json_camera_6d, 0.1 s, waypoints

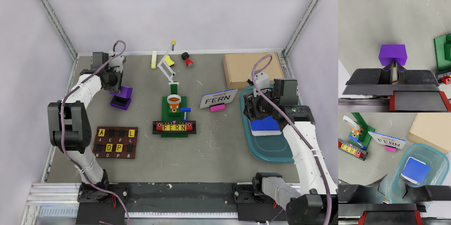R 304 -11 867, -28 -21 94, 90 -39 18, 39. L -231 -110 1053, 22 -7 97, 95 26 -19, 9. Camera 959, -4 -49 -87
{"right": {"position": [0.304, -0.011, 0.867], "rotation": [-0.329, -0.898, -0.294, 0.902, -0.390, 0.183], "gripper": 0.039}, "left": {"position": [-0.231, -0.110, 1.053], "rotation": [0.234, -0.964, -0.124, 0.947, 0.255, -0.194], "gripper": 0.009}}

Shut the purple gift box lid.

{"right": {"position": [0.304, -0.012, 0.867], "rotation": [-0.337, -0.894, -0.293, 0.900, -0.398, 0.177], "gripper": 0.040}, "left": {"position": [-0.239, -0.099, 1.046], "rotation": [0.199, -0.922, -0.332, 0.943, 0.272, -0.192], "gripper": 0.009}}
